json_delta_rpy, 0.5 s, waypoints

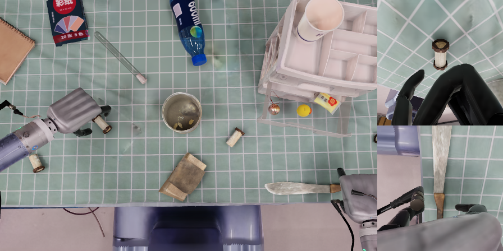R 273 -410 54, 0 0 -100, 100 7 0, 53, tips -1 88 128, -12 132 147, -13 78 80, -33 85 79, -50 86 72. L 432 238 56, -29 -30 -91, 72 -69 0, 50, tips 17 88 127, 35 131 145, 29 86 80, 43 86 70, 61 88 61. Camera 347 -27 801, 11 2 -99, 3 -100 -2

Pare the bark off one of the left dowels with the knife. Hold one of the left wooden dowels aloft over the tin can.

{"right": {"position": {"x": -1.2, "y": 1.8, "z": -23.5}, "rotation": {"roll": 0.0, "pitch": 0.2, "yaw": 0.0}, "grip": 0.49}, "left": {"position": {"x": 1.2, "y": 0.9, "z": -21.8}, "rotation": {"roll": 0.1, "pitch": -0.1, "yaw": 0.1}, "grip": 0.48}}
